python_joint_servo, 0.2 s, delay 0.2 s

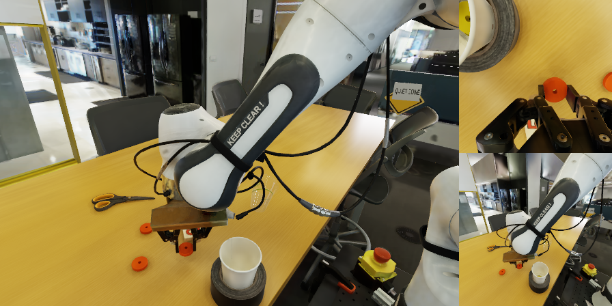R joints 23 8 -1 -137 -3 147 62, 466 194 47, 1 0 -100, 60 80 0, 37. Camera 112 459 516, 59 -68 -44, -74 -67 5
arm.servo_j([0.403, 0.147, -0.009, -2.393, -0.052, 2.558, 1.081])
arm.gripper.move(0.037)

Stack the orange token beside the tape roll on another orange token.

arm.servo_j([0.341, 0.413, -0.007, -1.945, -0.030, 2.370, 0.989])
arm.gripper.move(0.000)
